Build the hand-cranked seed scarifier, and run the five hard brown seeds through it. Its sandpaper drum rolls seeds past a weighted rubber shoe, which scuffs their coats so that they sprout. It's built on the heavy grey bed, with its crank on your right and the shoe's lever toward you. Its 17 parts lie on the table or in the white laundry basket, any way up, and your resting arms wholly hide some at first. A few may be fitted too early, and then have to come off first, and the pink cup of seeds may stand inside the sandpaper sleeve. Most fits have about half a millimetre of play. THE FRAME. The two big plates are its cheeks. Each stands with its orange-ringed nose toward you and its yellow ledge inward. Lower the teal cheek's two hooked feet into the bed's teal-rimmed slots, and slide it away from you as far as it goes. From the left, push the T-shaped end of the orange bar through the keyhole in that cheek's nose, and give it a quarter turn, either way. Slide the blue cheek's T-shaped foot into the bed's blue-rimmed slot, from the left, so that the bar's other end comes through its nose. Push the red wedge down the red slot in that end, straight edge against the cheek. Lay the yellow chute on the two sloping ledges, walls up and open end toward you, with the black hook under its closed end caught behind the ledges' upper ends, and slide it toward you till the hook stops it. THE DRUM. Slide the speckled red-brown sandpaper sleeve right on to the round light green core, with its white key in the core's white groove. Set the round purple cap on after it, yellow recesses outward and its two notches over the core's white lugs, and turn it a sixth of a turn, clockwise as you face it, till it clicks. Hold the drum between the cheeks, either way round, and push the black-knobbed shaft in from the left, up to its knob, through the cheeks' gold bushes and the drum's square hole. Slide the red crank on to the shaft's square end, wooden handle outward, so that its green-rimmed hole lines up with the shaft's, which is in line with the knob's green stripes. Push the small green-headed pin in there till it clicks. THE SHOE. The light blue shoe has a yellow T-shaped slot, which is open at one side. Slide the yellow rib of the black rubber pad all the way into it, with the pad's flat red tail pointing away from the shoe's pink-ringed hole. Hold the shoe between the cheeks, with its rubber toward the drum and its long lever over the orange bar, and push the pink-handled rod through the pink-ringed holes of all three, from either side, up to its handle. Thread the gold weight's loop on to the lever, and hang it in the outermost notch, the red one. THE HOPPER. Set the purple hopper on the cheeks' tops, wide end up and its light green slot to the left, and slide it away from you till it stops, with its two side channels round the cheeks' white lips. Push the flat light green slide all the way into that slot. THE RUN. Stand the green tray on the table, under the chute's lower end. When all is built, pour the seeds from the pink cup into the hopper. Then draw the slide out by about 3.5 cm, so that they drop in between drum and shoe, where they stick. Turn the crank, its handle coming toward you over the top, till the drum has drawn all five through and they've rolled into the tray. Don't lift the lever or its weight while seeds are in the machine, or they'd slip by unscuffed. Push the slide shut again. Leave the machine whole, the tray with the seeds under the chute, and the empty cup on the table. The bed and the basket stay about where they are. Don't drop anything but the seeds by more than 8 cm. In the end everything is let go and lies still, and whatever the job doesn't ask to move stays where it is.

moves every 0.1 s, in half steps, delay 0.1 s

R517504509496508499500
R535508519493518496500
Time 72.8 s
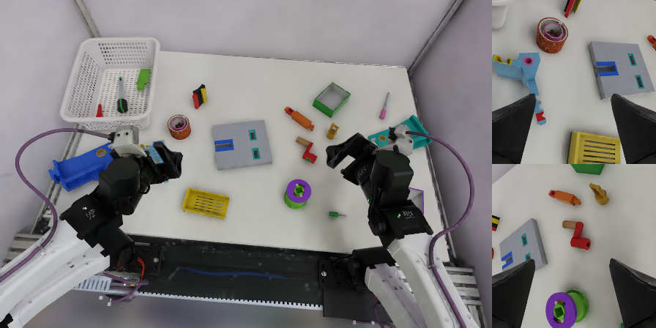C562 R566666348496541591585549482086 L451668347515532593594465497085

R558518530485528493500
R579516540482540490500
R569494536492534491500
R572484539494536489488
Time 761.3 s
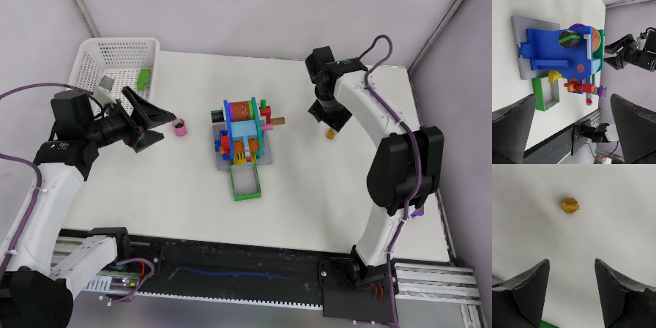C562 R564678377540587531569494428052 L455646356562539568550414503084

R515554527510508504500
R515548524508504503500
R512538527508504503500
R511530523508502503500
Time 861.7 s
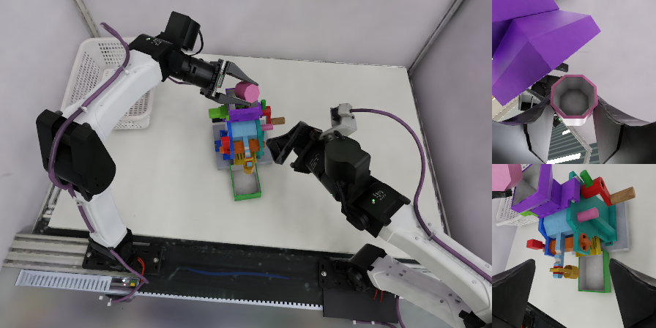C562 R525649346458531585579559518085 L506632370587549500534439572040

L507502490548500534490
L503502492552500539490
L499504496553498540490
L497506500555498542490
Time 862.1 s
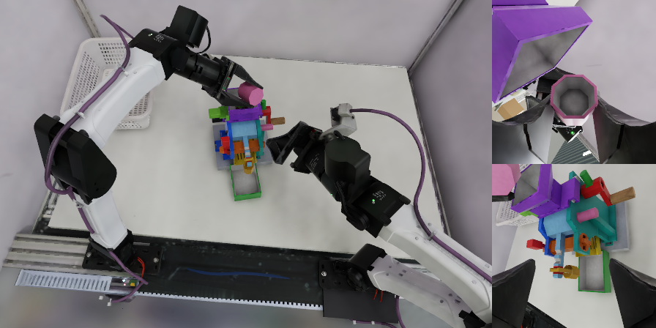C562 R525649346458531585579559518085 L508632367579561510544433559040

L496504501556498543490
L491498506556498543490
L490492510558496542490
L487488510556496540490
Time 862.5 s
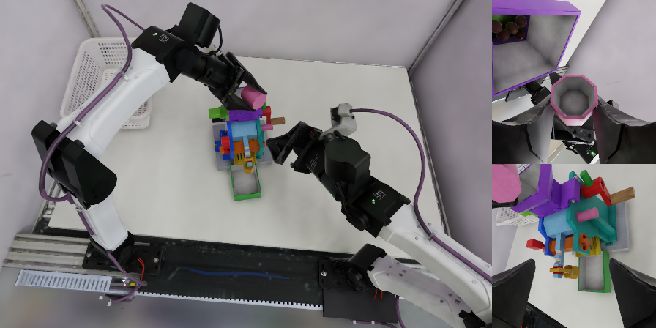C562 R525649346458531585579559518085 L510632365568570523557431544040

L486486511551496537490
L486486514546496533490
L473486532542494531490
L461490546541492530490
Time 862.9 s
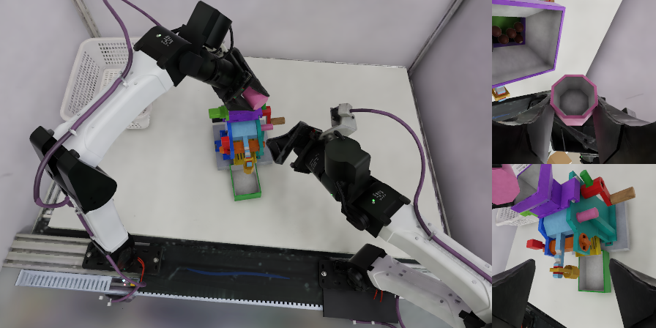C562 R525649346458531585579559518085 L510632364558574535567433531040

L443484565545492534490
L433486580546492539490
L441490569538492533490
L436494574536492537490
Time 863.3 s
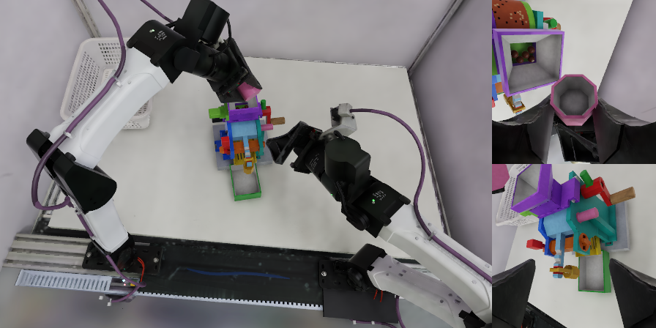C562 R525649346458531585579559518085 L503627371549572549574436521040

L434506576534492543490
L443506567529492538490
L434504573532490541490
L429504576532490544490
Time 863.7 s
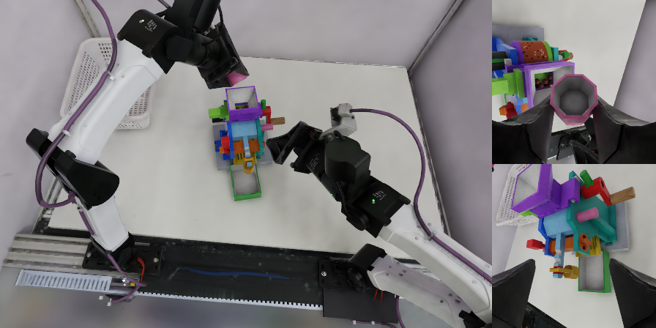C562 R525649346458531585579559518085 L496627378538572558581444516040

L436502572531490540490
L430504580531488540490
L429506584531486543490
L437504584531488540490
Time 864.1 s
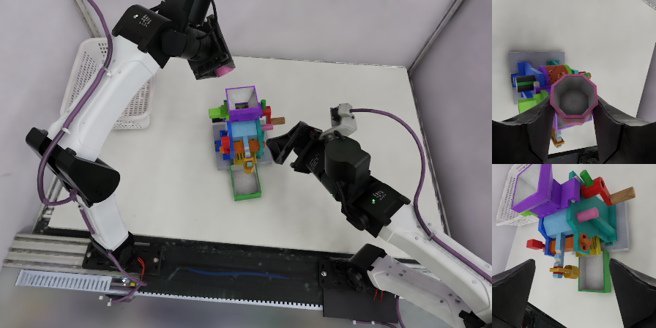C562 R525649346458531585579559518085 L488627385526570566588455513040

L436508594532486538490
L435508600535484536490
L435508603536482534490
L431524604535480536490
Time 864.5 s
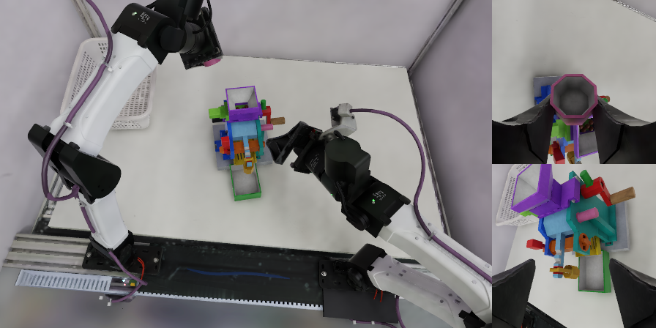C562 R525649346458531585579559518085 L480628395514565575593466513040

L431528601534478534490
L430530603535476533490
L444516583531480526490
L443516579531480523490
